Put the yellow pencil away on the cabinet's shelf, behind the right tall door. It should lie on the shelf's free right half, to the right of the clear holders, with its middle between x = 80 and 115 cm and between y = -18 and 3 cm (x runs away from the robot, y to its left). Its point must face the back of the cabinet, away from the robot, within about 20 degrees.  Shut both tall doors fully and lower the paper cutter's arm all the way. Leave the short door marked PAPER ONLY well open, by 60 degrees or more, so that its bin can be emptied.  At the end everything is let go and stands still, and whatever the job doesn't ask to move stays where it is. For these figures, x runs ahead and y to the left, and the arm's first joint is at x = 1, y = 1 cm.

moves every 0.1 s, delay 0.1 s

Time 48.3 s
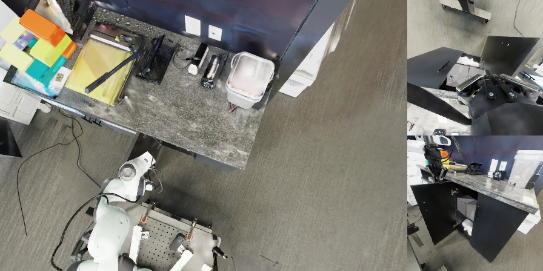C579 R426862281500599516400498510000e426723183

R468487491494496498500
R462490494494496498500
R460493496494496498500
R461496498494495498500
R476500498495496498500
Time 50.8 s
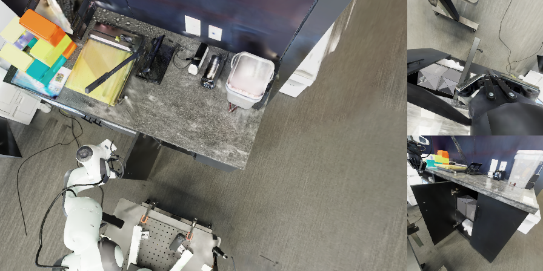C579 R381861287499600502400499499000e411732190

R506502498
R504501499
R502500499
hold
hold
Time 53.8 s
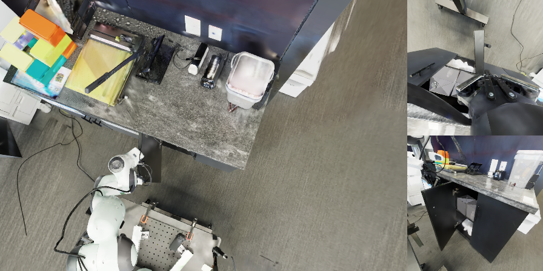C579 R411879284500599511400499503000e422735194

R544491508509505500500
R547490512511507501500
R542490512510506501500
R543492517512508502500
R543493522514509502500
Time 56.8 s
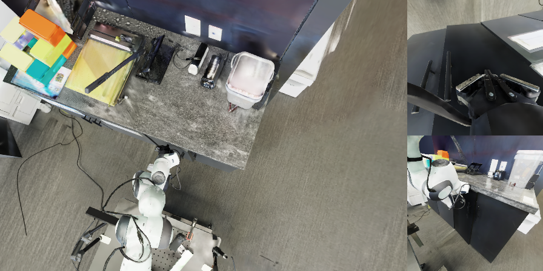C579 R449906312500583556412473539000e447773210

R510501513503498497500
R510502513502498497500
R510502512502498497500
R509502510501498498500
R508501508501498498500
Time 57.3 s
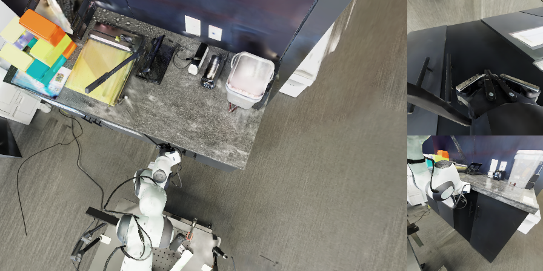C579 R451906315500582557412473539000e448775210

R508501508502498497500
R509500507502498497500
R509500507502498497500
R509500507502498497500
R509500507502499498500
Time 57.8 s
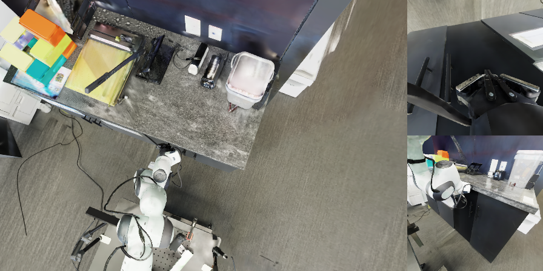C579 R450906315500582557412473538000e448775210

R508500507502499498500
R495496501502501500540
R482492495502504502540
R472489489502506504540
R473490487501506504538
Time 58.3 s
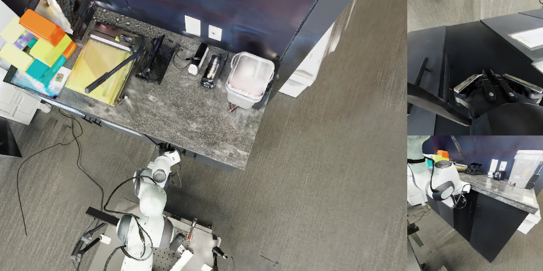C579 R448906315499582558412472539019e447775210

R473490481499506503540
R478489478498506503540
R482487477498506502529
R486487477498506502518
R489487478498505501506
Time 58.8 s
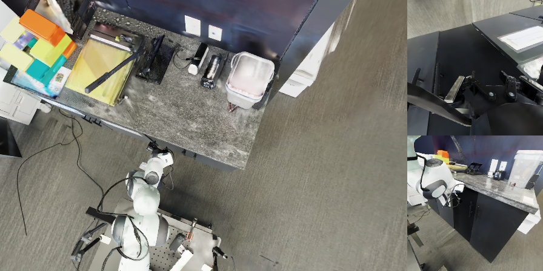C579 R438905314497581559416466542073e443773211

R492488479498505501500
R494489480498505500500
R495490481498505500500
R494490482498504500500
R494490482498504500500
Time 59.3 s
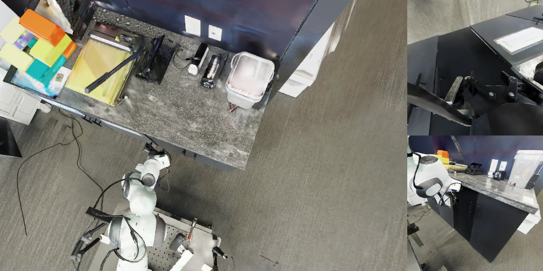C579 R434903311496581558418464544076e441771210

R497491483498504500500
R500491484499504499500
R503492485499504499500
R504492486499503499500
R504493486498503499500
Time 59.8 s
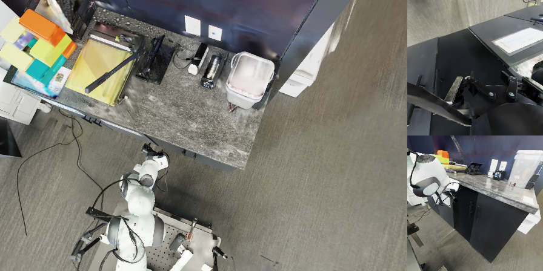C579 R432903310496581559419464545076e440770210

R504493487498503499500
R502494487498502499500
R501496489
R501499491
R502502495
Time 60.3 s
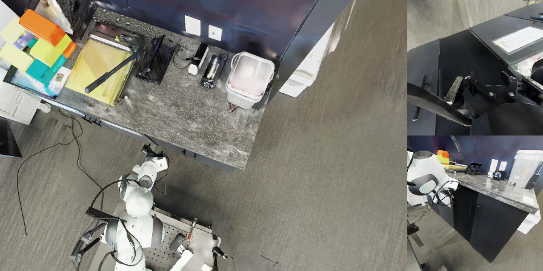C579 R432900308498582558420464548076e439767210

R503503499
R502503501
R501502503
R500502503
R499502503
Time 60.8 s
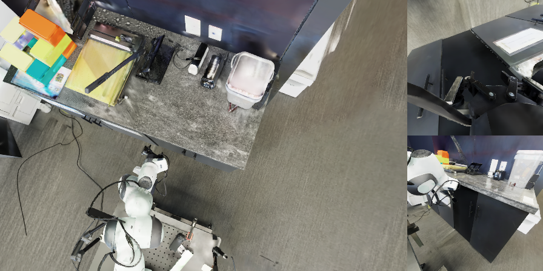C579 R433900306498582557419465548076e439765209

R499502503
R499502503
R499502503
R499502503
R499502503
R500502503
R500502502
R500503502
R500503501
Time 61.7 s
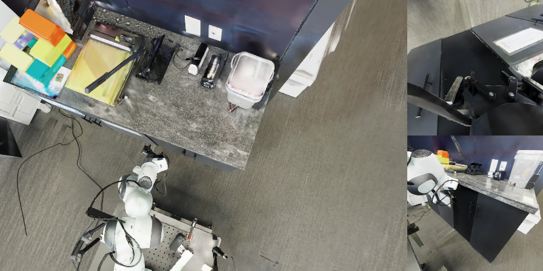C579 R433900307498582557419465548076e439766210

R499502501
R499501500
hold
R498499500e499500500
R494500501500500501500e500500500
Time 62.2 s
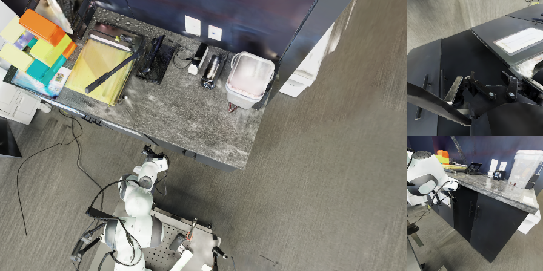C579 R433901307498582557419465548076e439766210

R487501501499499503500e501501500
R479503502499499506500e502503500
R472505502498498508500e504505501
R466507502497498511500e506506501
R460508502496497512500e509508501
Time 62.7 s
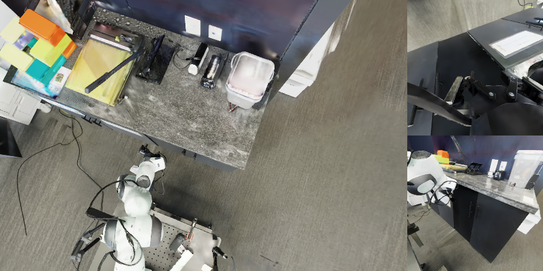C579 R426901308494582557420462547076e439767210

R457509500495497514500e511509501
R453509499494497515500e514510500
R453508496492498515500e515511500
R453508493491498514500e516512500
R452507492491498513500e516513500
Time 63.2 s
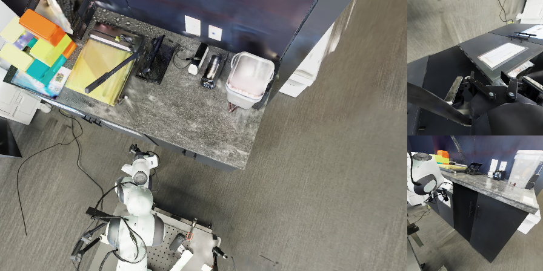C579 R408904307478583551425452546076e440770210

R452505490491498513500e516514500
R455506487490499512500e517515499
R460507485490500510500e519516499
R467508485489501508500e520517499
R474509485490502505500e520518498
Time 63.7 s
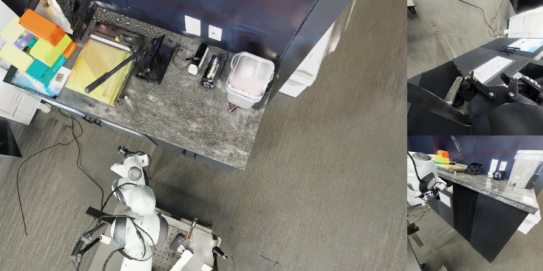C579 R389905304465584541431447550076e444774210

R479508487491503503500e519517498
R484507490492504502500e518517498
R491508492493506500500e517516497
R496508495494507499500e517516497
R502508498496509498500e517516497
